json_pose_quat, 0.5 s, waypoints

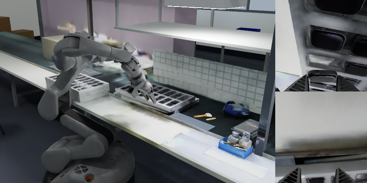R 484 -10 144, 19 57 -80, -89 44 9, 53. L 424 141 141, 64 -35 -69, 33 93 -16, 42. Camera 974 -1606 810, -32 88 -34, 94 34 0
{"right": {"position": [0.484, -0.010, 0.144], "rotation": [0.243, -0.490, 0.812, 0.204], "gripper": 0.053}, "left": {"position": [0.424, 0.141, 0.141], "rotation": [0.369, 0.128, 0.910, -0.138], "gripper": 0.042}}

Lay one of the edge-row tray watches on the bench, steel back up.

{"right": {"position": [0.483, 0.007, 0.152], "rotation": [0.358, -0.371, 0.777, 0.361], "gripper": 0.054}, "left": {"position": [0.453, 0.126, 0.157], "rotation": [0.244, -0.072, 0.913, -0.319], "gripper": 0.038}}
